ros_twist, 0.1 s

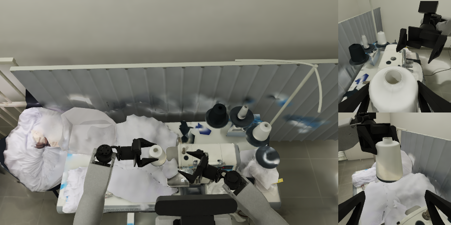R 392 -6 239, 43 89 -13, 90 -43 1, 89. L 431 121 267, 9 -97 -23, -100 -9 -2, 64. Camera 66 53 1250, 49 0 -87, -2 -100 -1

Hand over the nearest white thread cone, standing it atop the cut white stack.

right_twist: {linear: {x: -0.034, y: -0.060, z: 0.001}, angular: {x: 0.01, y: 0.05, z: -0.08}}
right_gripper: {position: 0.090}
left_twist: {linear: {x: -0.034, y: 0.092, z: -0.072}, angular: {x: 0.00, y: 0.08, z: 0.18}}
left_gripper: {position: 0.058}
